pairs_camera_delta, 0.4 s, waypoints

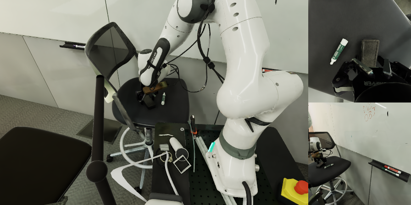R -43 -6 1130, 0 74 67, -88 32 -35, 74. Camera 643, 0 -74 -67

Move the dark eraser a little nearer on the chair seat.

position x=+1 y=-56 z=-55 rotation rx=-0.4 ry=+0.1 rz=-0.1 grip=+10
